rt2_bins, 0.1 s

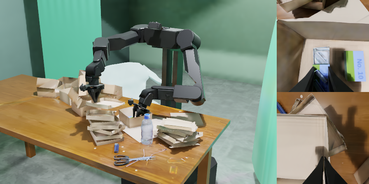R 610 -8 196, 8 14 -99, 16 -98 -13, 2. L 386 96 29, 51 -10 -85, -28 -96 -5, 23. Camera 1661 1268 843, -70 -63 -34, -67 74 0

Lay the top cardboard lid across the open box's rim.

0 128 128 128 128 128 128 253 128 128 128 128 128 128 205
